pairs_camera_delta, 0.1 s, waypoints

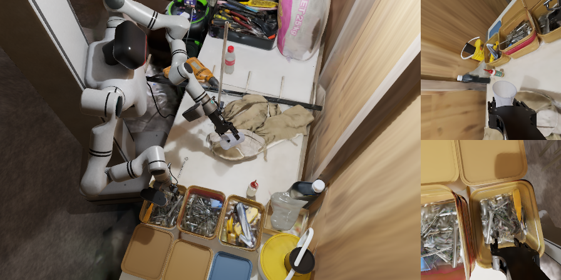R -169 209 1335, 1 43 90, -92 -36 18, 53. L 85 -10 1302, 60 75 28, -61 20 76, 52. Camera 1327, 0 -45 -89

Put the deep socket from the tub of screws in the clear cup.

R: position x=-3 y=-1 z=+5 rotation rx=+0.0 ry=-1.1 rz=-1.0 grip=+1 | L: position x=+0 y=+0 z=+0 rotation rx=-0.2 ry=+0.2 rz=-0.2 grip=-6
